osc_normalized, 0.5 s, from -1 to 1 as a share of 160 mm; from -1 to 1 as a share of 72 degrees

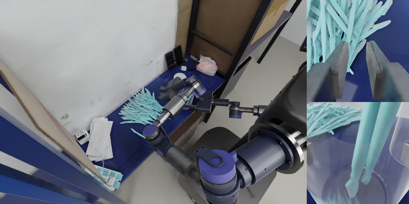R 434 -24 60, 83 48 -28, 50 -87 0, 84. L 552 105 122, 51 16 -85, 39 -92 6, 17. Camera 85 635 1160, 38 -38 -84, -70 -71 0

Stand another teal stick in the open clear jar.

[0.000, 0.000, 0.000, 0.000, 0.000, 0.000, -0.78, 0.069, 0.091, -0.108, 0.078, -0.079, -0.081, 0.64]
